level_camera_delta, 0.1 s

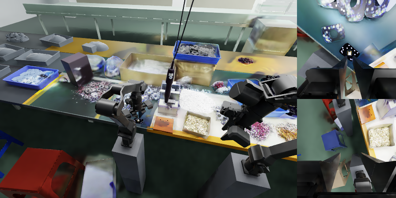R 290 467 304, -37 93 2, 46 17 87, 53. L -67 676 556, 0 100 -1, 85 1 52, 13. Camera 715, 0 68 73, 100 0 0

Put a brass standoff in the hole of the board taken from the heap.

R500500500500500500499 L503498500500501500501
